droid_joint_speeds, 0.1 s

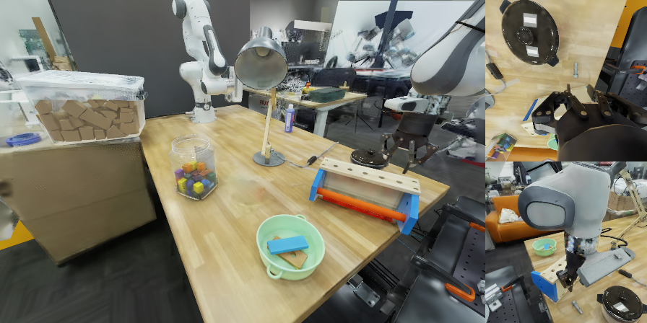R joints -57 -1 40 -161 20 156 -126, 342 -103 114, -1 12 -99, -100 1 1, 47. Camera 226 590 437, 69 -53 -49, -61 -79 -2

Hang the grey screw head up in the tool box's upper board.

[0.09, 0.12, -0.13, 0.00, -0.08, 0.11, 0.00, 0.46]
